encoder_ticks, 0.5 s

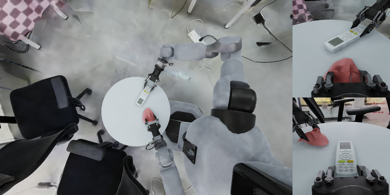R joints -81 37 22 81 30 22 -65, 318 -261 12, 32 86 -41, 94 -35 0, 49. L joints 60 -49 31 -117 -21 27 -5, 271 -84 19, 39 -70 -60, -88 -48 0, 53. Camera 301 -131 1010, 1 -7 -100, -99 -17 0
1130,2467,2301,2970,2391,2298,1308,49,2734,1494,2398,718,1813,2355,1991,53

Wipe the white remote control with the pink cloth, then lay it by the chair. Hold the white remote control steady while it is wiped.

1061,2449,2340,3045,2402,2267,1363,7,2741,1499,2385,672,1799,2401,1970,13
